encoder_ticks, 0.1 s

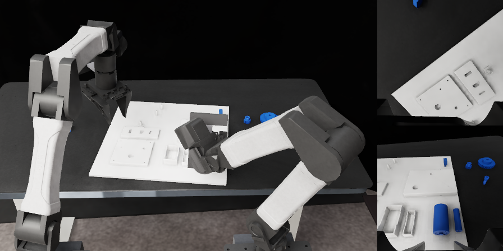R joints 45 68 24 3 45 33, 267 -133 61, 88 -14 -46, -16 -99 -1, 44. L joints -16 127 125 -85 -6 -58, 395 115 125, 8 9 -99, 67 -74 -1, 50. Camera -542 -43 776, 81 -4 -59, -5 -100 0
2557,2823,2316,2087,2565,2422,44,1863,3496,3469,1086,1979,1387,50

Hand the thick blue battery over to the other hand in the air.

2493,2902,2306,2218,2520,2363,44,1863,3496,3469,1086,1979,1387,50
